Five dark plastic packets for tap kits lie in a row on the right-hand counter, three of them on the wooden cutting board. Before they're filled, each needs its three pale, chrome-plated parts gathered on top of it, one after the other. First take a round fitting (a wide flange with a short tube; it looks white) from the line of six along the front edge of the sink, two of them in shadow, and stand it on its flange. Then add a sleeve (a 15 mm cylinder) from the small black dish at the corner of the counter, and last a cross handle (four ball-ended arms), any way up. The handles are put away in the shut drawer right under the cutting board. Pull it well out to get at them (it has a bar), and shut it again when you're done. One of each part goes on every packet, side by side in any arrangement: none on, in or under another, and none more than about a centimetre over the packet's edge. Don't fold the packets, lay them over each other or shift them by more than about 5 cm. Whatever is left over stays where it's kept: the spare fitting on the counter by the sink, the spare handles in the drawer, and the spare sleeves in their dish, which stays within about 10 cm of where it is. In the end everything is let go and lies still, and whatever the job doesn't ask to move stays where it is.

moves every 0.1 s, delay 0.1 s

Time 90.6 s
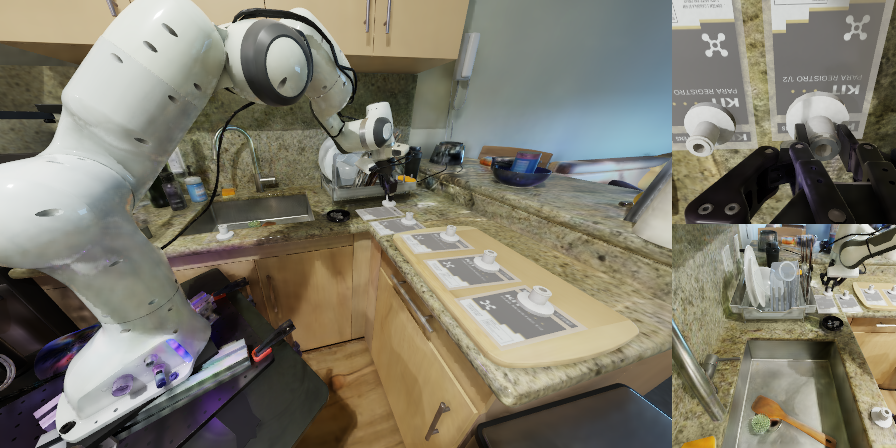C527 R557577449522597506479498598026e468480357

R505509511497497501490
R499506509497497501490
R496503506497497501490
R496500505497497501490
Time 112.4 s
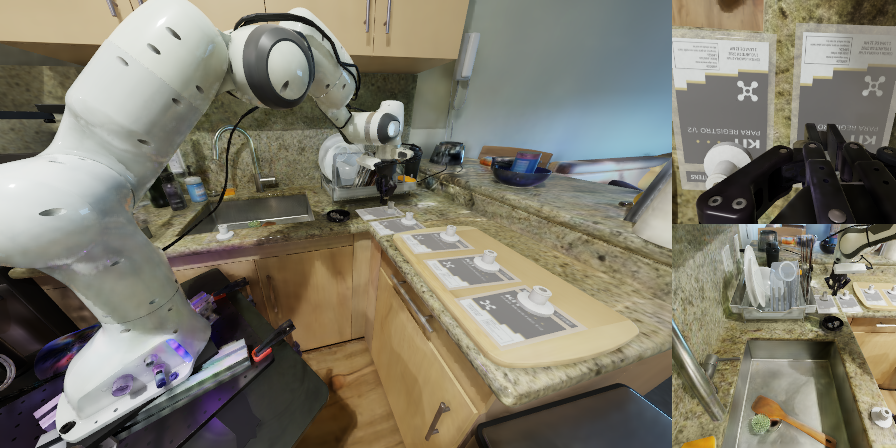C527 R548579441499600499473501596010e468481357

R505519504
R505515503
R506512504502502498490
R506511503502502498490
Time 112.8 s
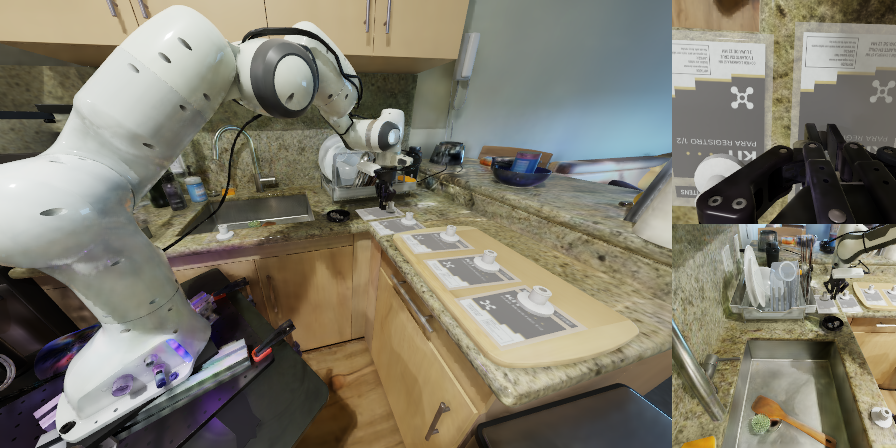C527 R548584441498600498473501596010e470484358

R506511503502502498490
R505512503
R505512502
R505511502
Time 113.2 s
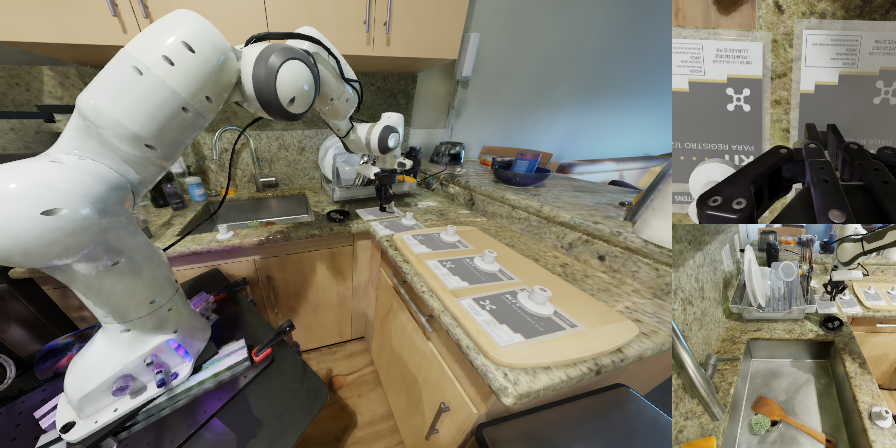C527 R548587441498600499474501596010e470486359

R505508502
R505505502
R505503502
R505502502
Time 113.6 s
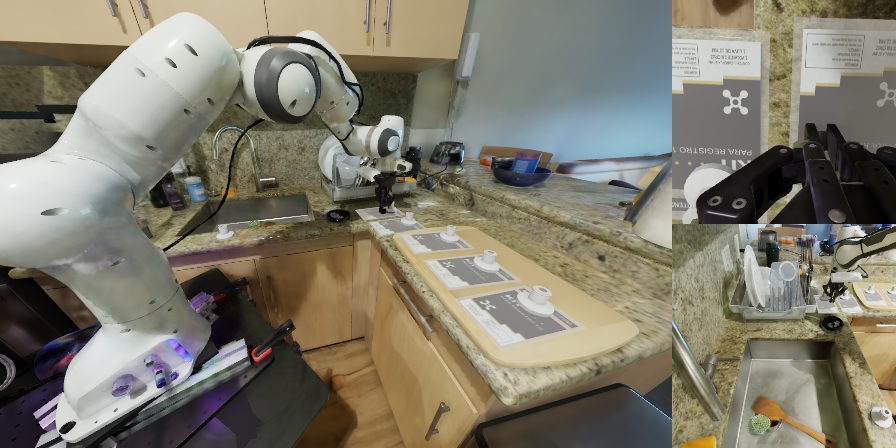C527 R548588442498600499474501597010e470486359

R504502501
R502502500
hold
hold
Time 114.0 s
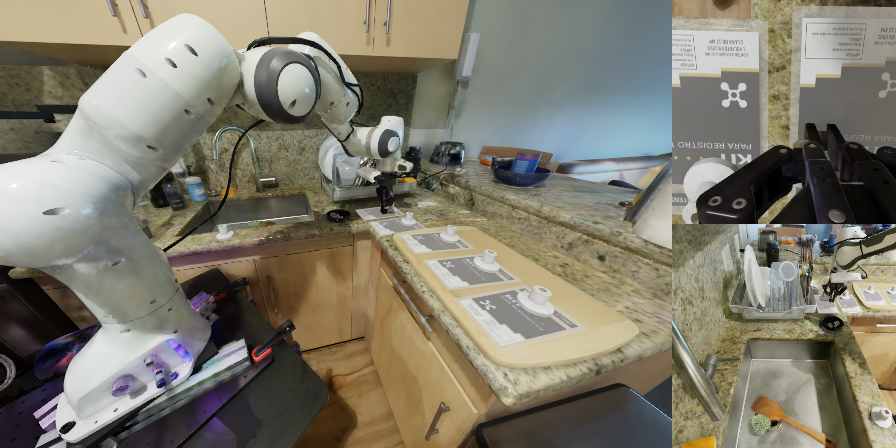C527 R550589442500600500475500597010e470487359

R498500500
R498500500
R498500499
R498500499
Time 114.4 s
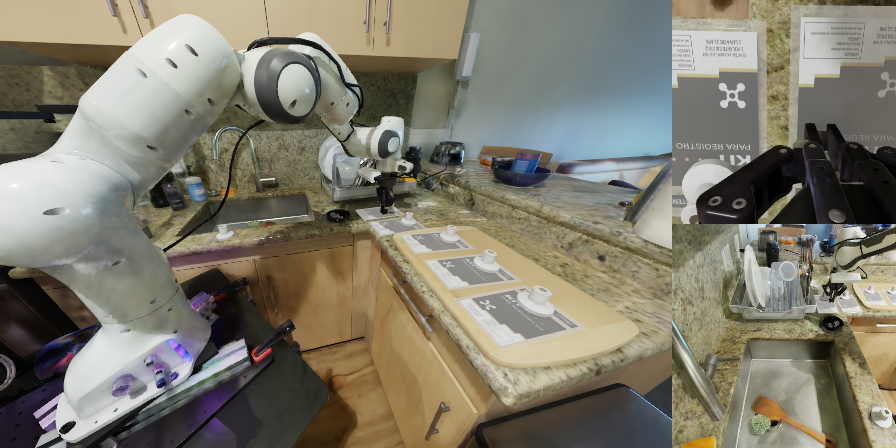C527 R550589442500600500475500597010e470487360

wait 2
R499498499
R500498499
R500499499
R500500499
R500500499500499500514
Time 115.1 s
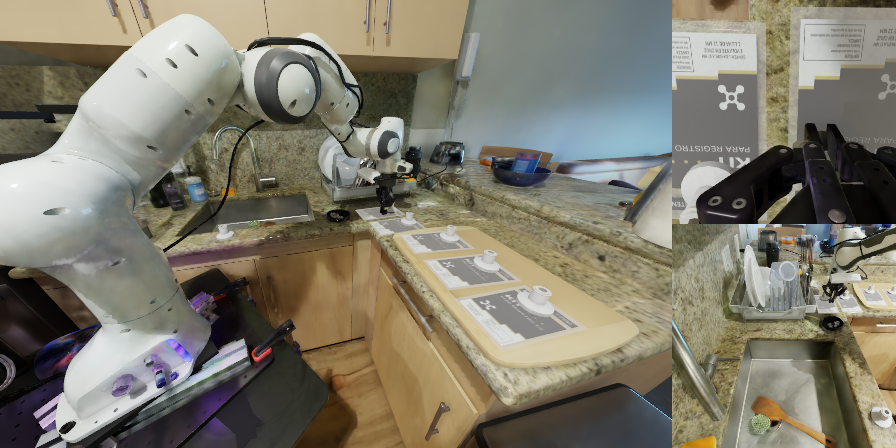C527 R549589442500600500475500597010e470487360

R500500499500499500512
R500500499500499500512
hold
hold
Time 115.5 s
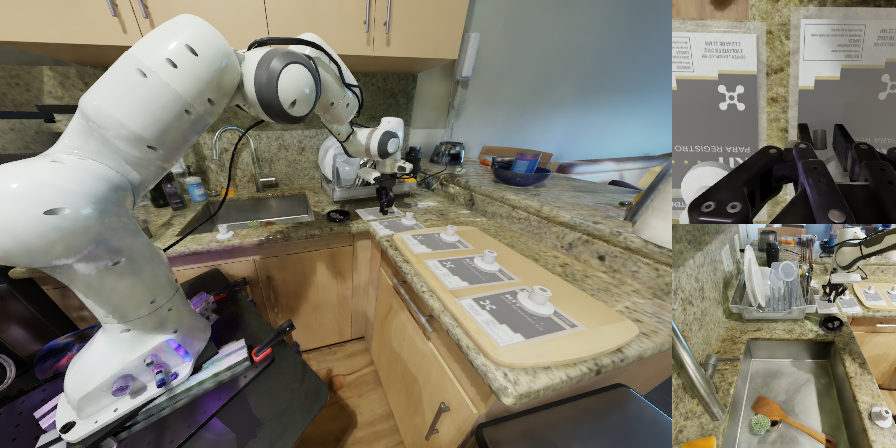C527 R549590442500600500475500597022e470487360

hold
hold
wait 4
R500490499
R500480500
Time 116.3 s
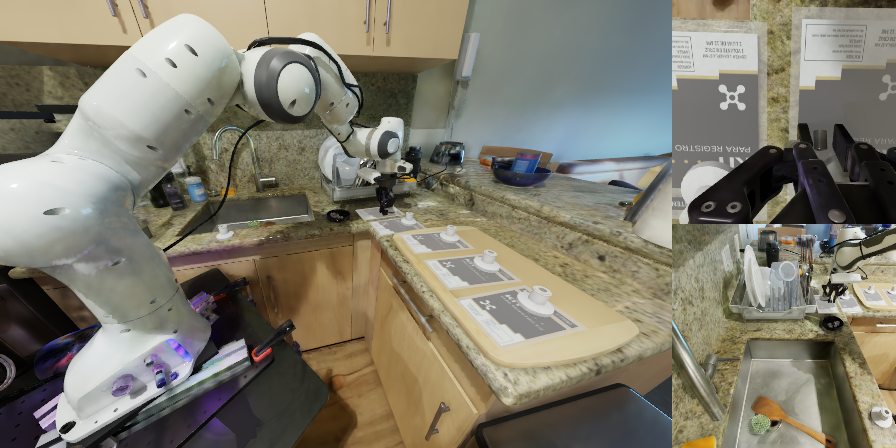C527 R549589442500600500475500597022e470486359

R499462499
R497447499
R482448498499499501522
R469456499499498502522
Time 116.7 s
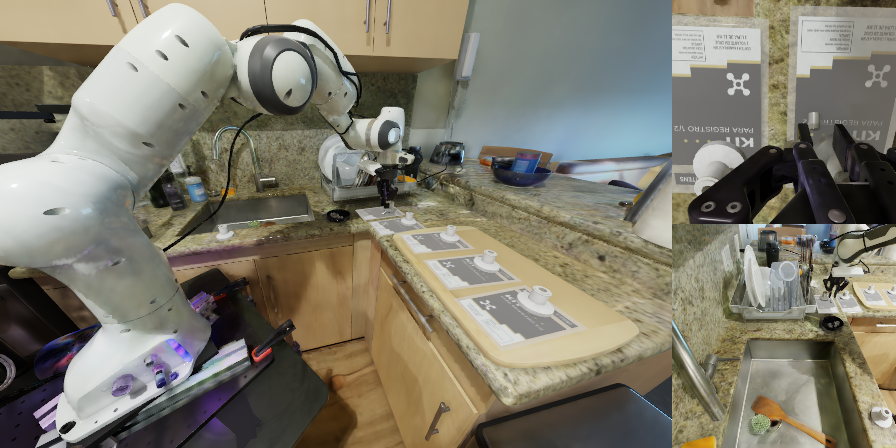C527 R550580442502600501474499597023e468482358

R469474499498498502518
R460489498498497503509
R454499498498497502500
R449502498498497502500
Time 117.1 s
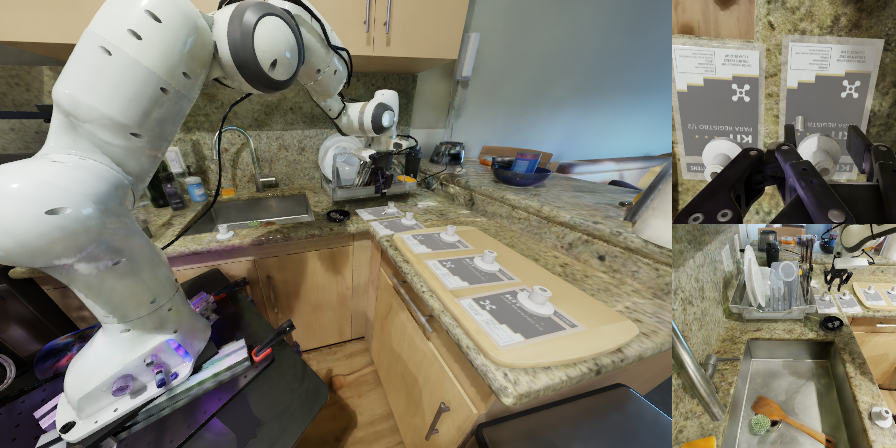C527 R543571443501600501471500596044e463474356

R446501500499496501500
R445499501500497500500
R446497501500497500500
R446498500500498500500
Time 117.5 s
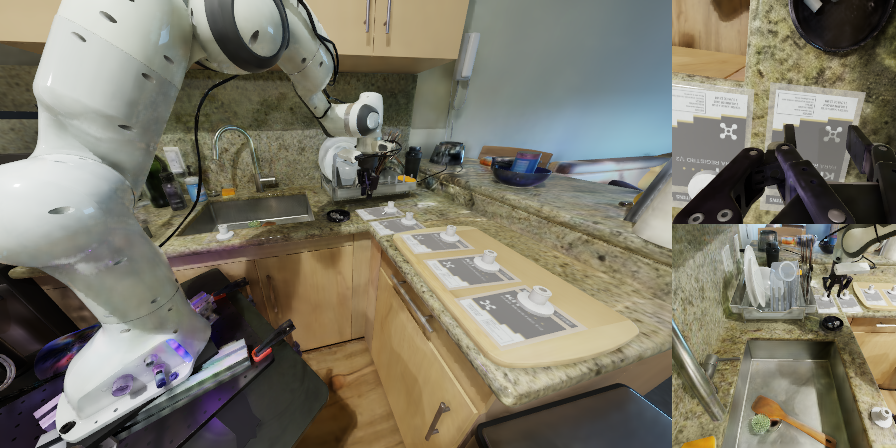C527 R529572443500600500465500594044e458468354

R448498500500498500500
R451499501500498500500
R463498502
R469500503
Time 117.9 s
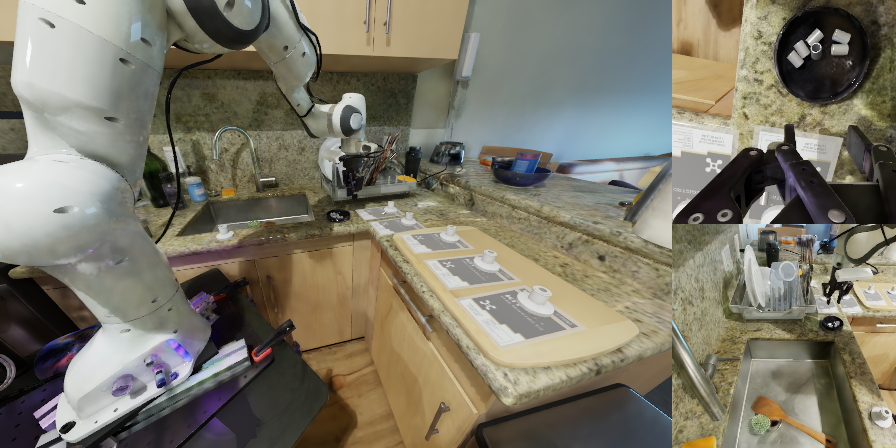C527 R514572443499600499461501592044e452462352

R474501504501501499500
R477503505501501499500
R479503506501500499500
R484501507
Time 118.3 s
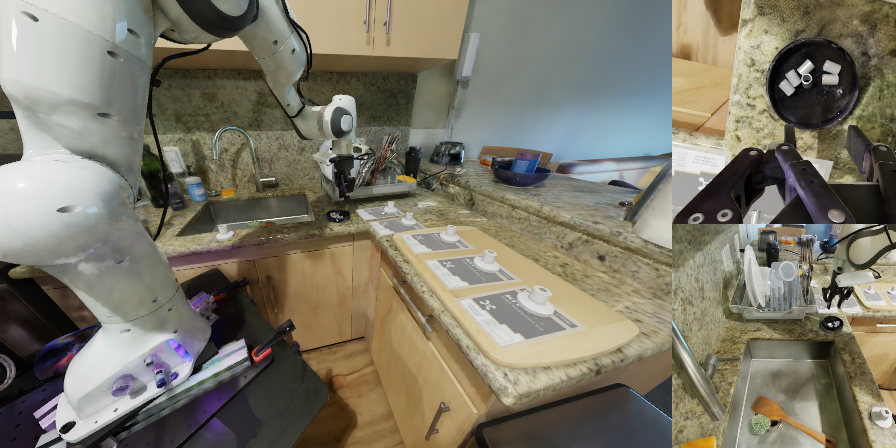C527 R507574442500600499459501591044e448459351

R487500507
R489500508
R489500508
R489501509501501500500
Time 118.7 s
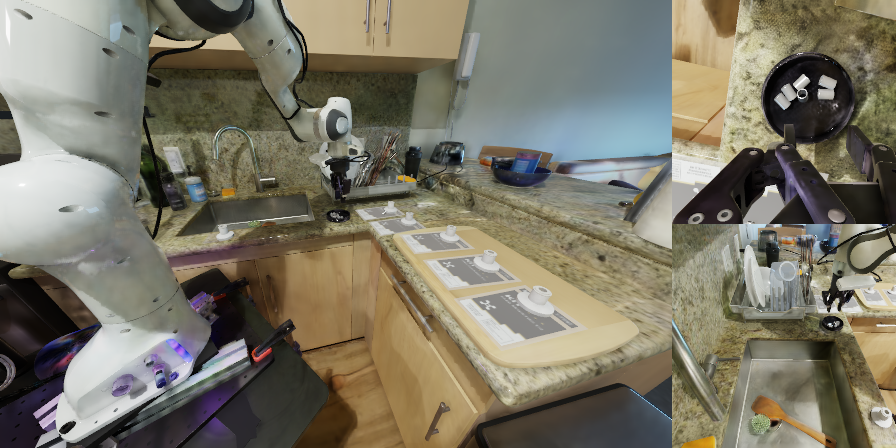C527 R504575442500600499458501591044e447458351

R488501509
R491499509
R494498509
R496496509
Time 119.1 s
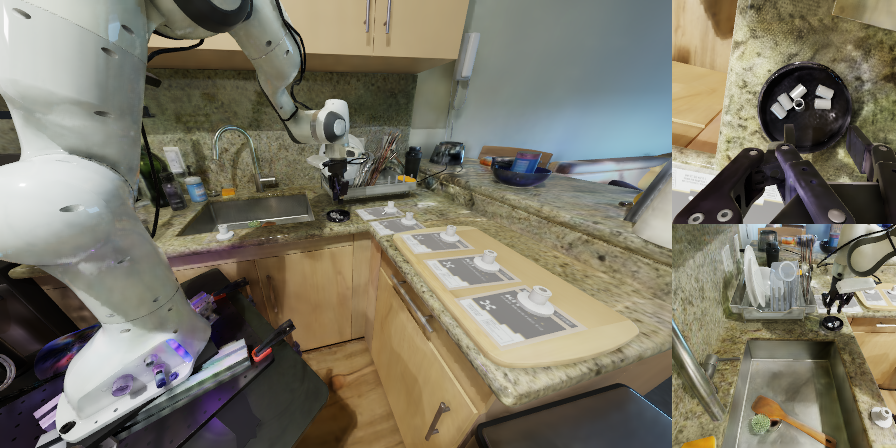C527 R502576442500600499457501590044e447458350

R497496509
R497496510
R497496510
R497497509
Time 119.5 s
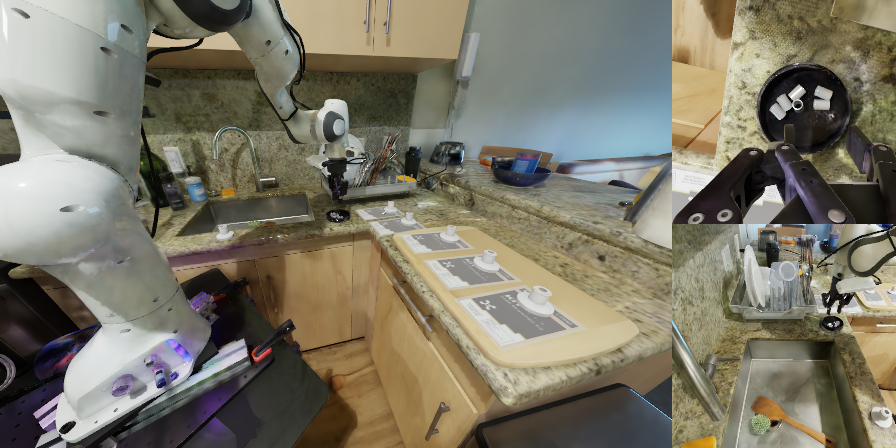C527 R501576442500600499457501590044e446458350

R499498507
R501498505
R503499503
R503500502
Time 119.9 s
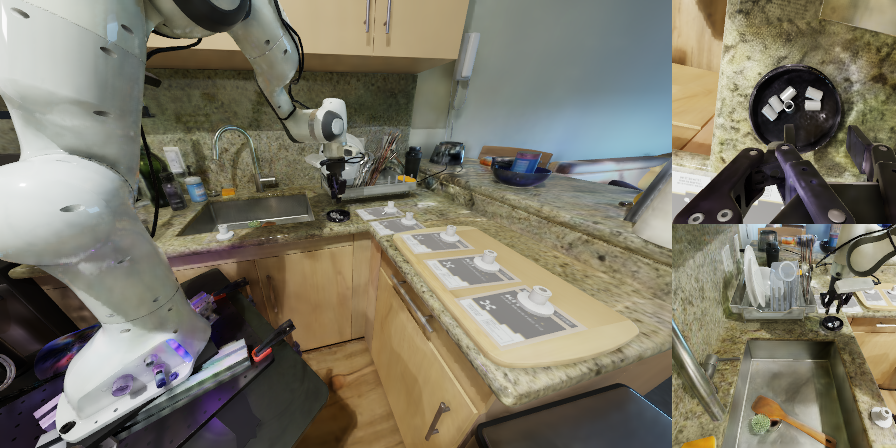C527 R500575443500600500459500591044e446457351

R502501501
R501502500
R501502500
R501503500
R501503500
R501502500
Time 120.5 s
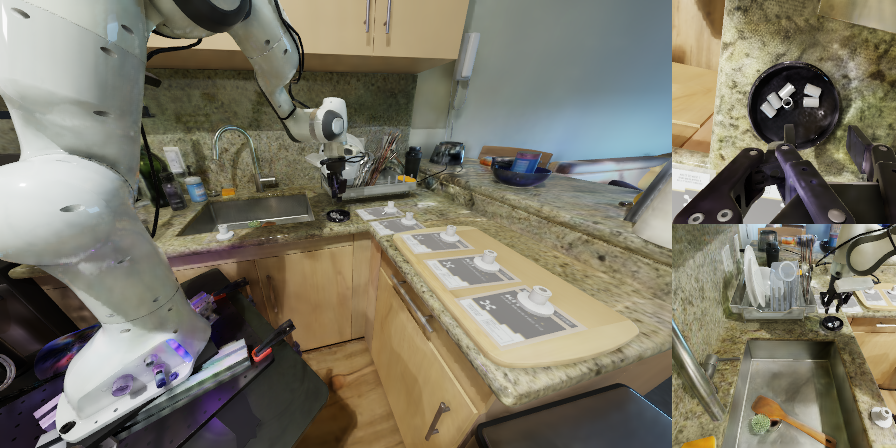C527 R500575444500600500459500591044e446458351

hold
hold
hold
hold
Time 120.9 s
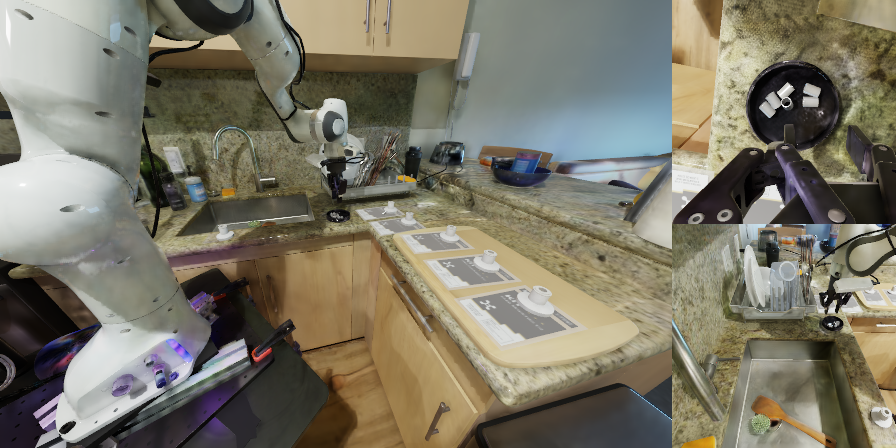C527 R500575444500600500459500591044e447458351

hold
hold
hold
R498509497500500499479
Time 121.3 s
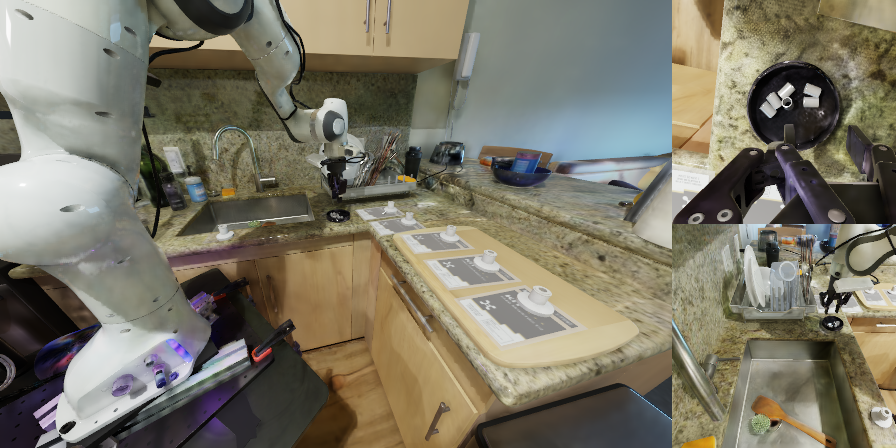C527 R500575444500600500459500591044e447458351

R495517496500501499479
R495524496500501500483
R496527498501501499493
R498521499
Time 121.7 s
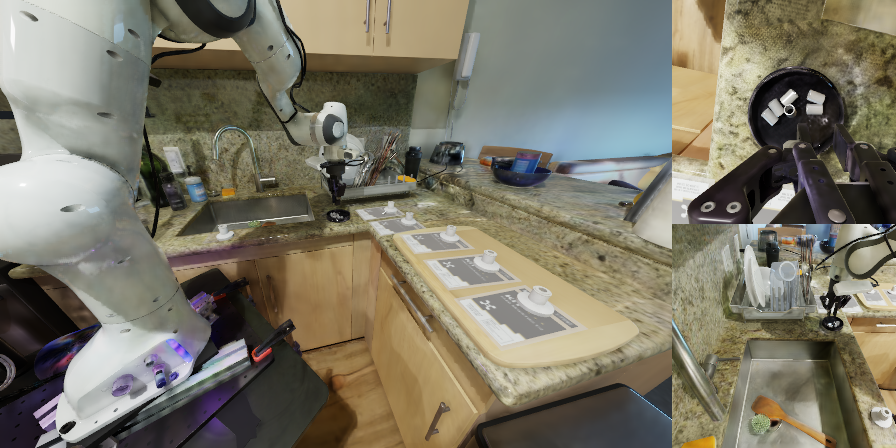C527 R500579443499600498459501591022e448459352

R500518500
R500515500
R500513500
R500513500
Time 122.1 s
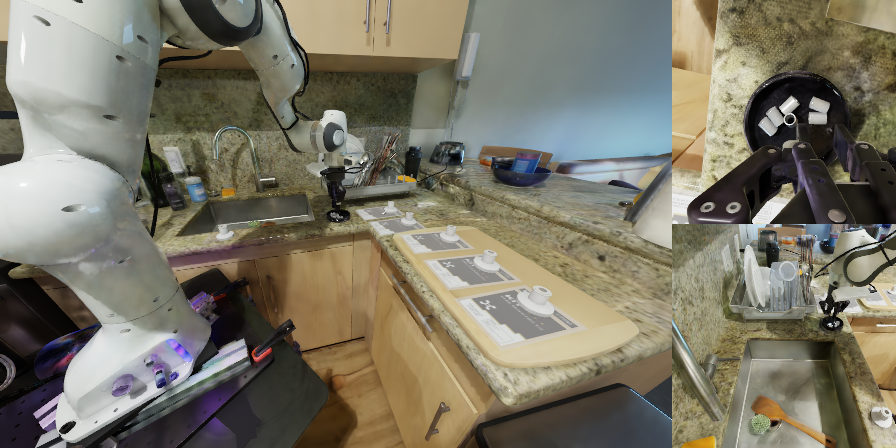C527 R499584443499600498459501591023e449461353

R500511500
R500510500
R500510500
R499510500
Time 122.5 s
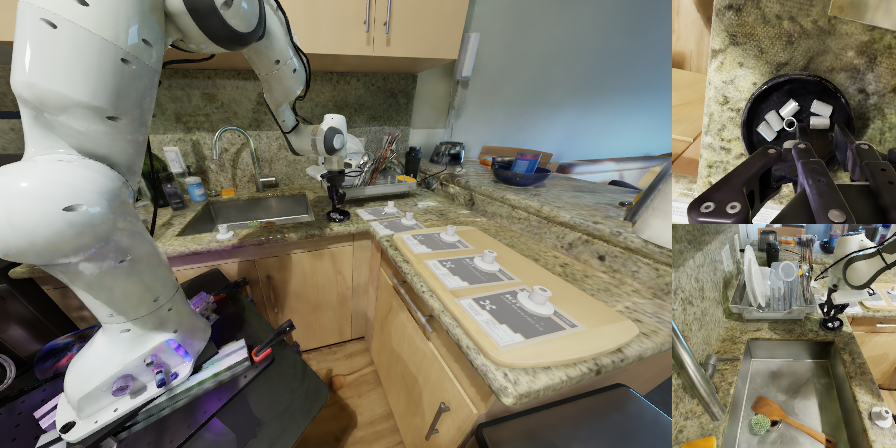C527 R499587443499600498459501591023e450462354

R499510500
R499508500
R500506500
R500504500
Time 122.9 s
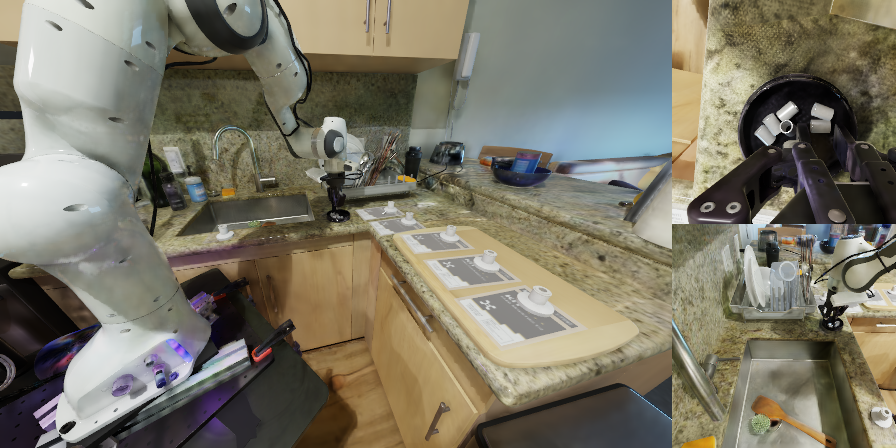C527 R499589443499600498459501591023e450462355

R500503500
R500502500
R500502500
R500502499501501499477
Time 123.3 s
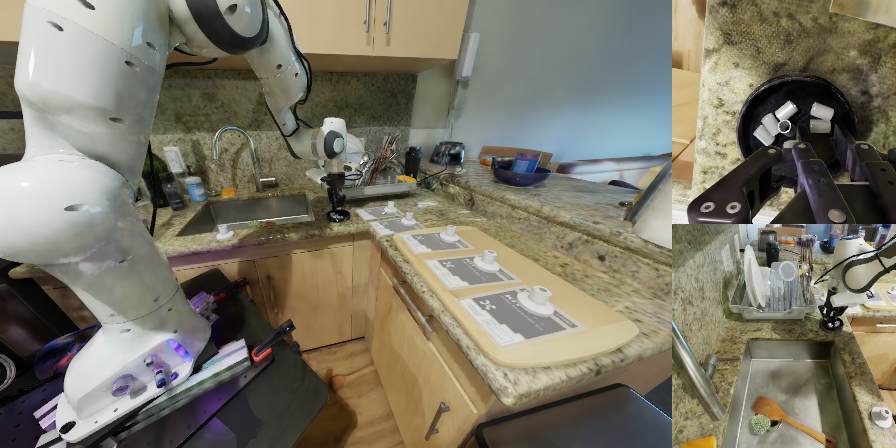C527 R499589444499600499459501591023e450463355

R499501498501500499477
R499499498500500500480
R499499498500500500486
R499499498500500500486
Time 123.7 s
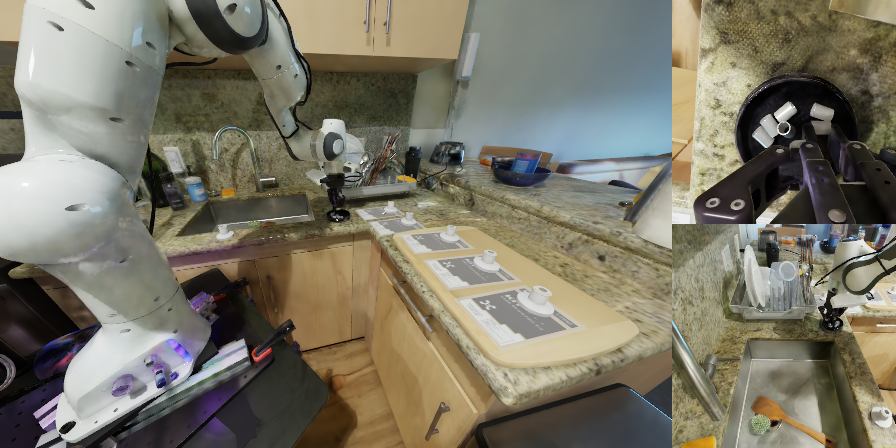C527 R499590444500600500460500591014e450462355

R499499498500500500486
R499499498
R499499498
R499499498
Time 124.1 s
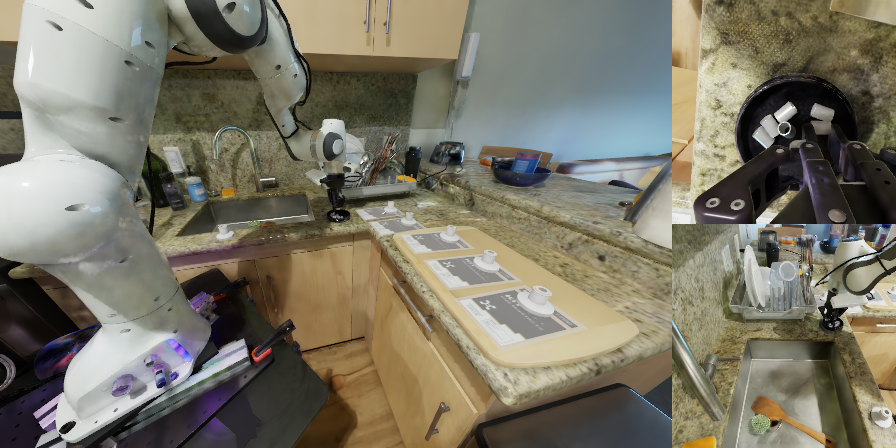C527 R499590443500600500460500591014e450462355

hold
hold
hold
hold
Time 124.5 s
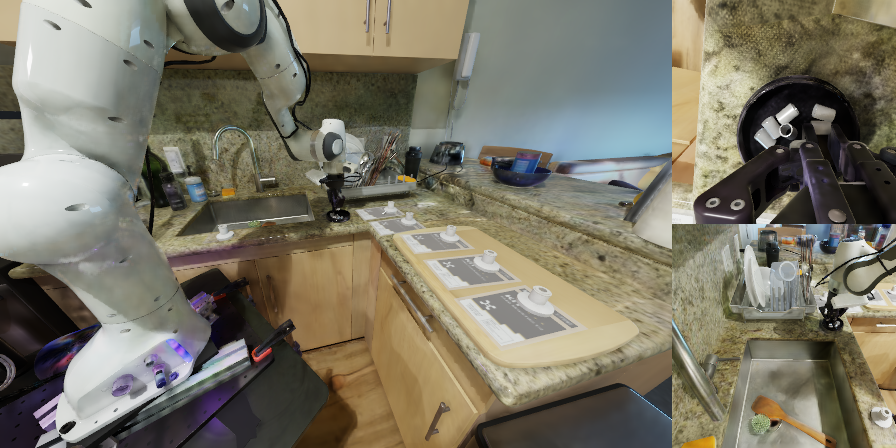C527 R499590443500600500460500591014e450462354

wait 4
R500490501
R500482501
R501465500500499500490
R502451498
R512449492499497502490
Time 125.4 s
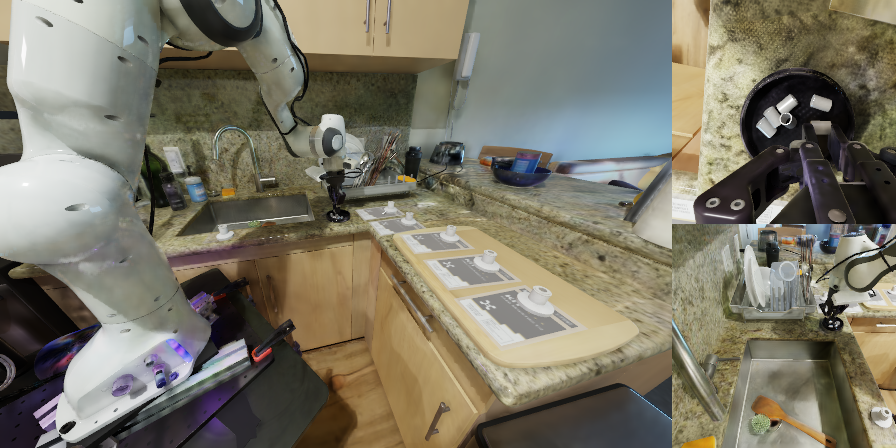C527 R500586443502600500460500591014e449461354

R522452486499496503490
R533469481500495503490
R541485478500495503490
R542497478500496504490
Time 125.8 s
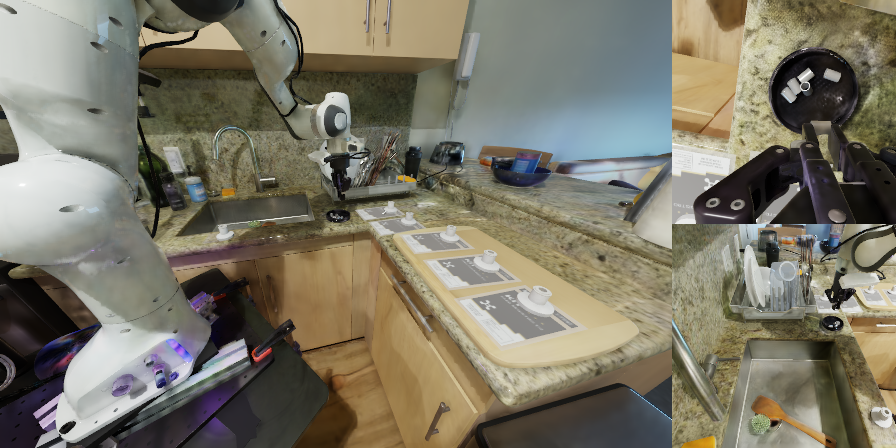C527 R507571439503600500458501591014e445456348

R542502480500496504490
R542504483500495504490
R542504485500495504490
R543505486500495504490
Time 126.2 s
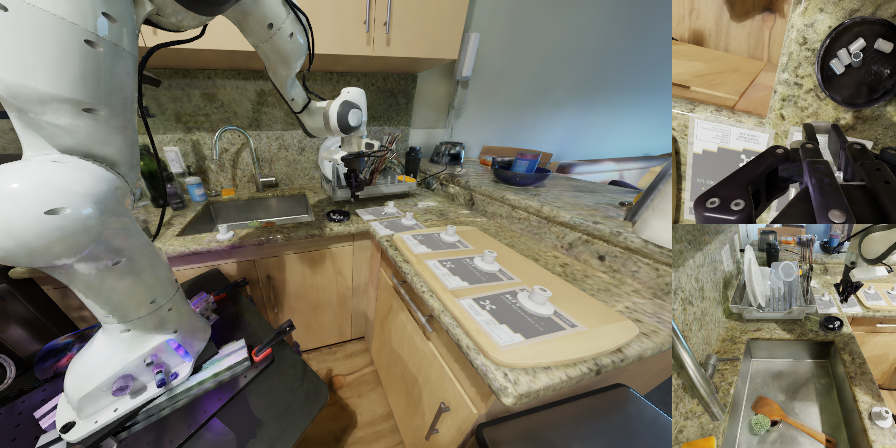C527 R519570431504600499457502590014e448456346

R545505486500495504490
R544505487500495504490
R545505486501495504490
R546506486501495504490
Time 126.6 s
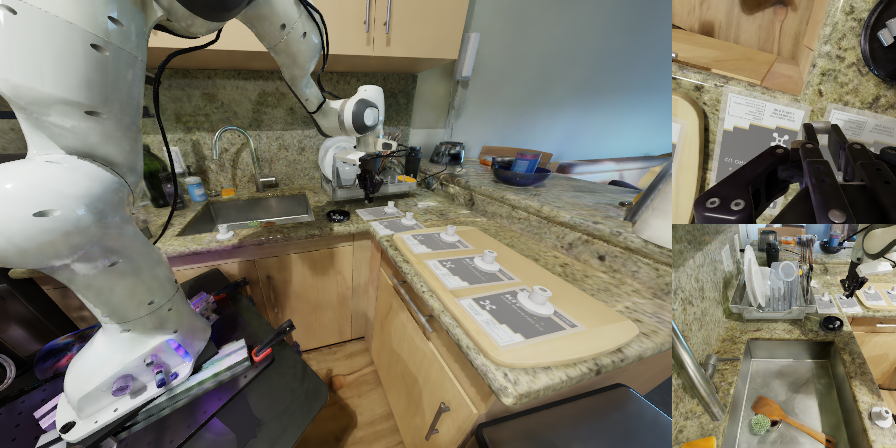C527 R532569424504600499454503589014e453458345

R545506486501495504490
R546506486501495504490
R546506486501495504490
R546506486501495504490
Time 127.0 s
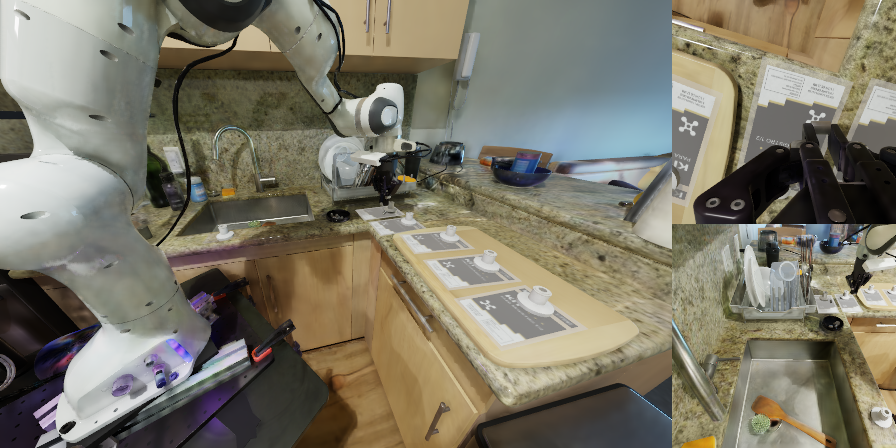C527 R543569418504600499452503588014e457461344

R545512487501496504490
R543518488501496504490
R533530493501496504490
R522537498501497504490
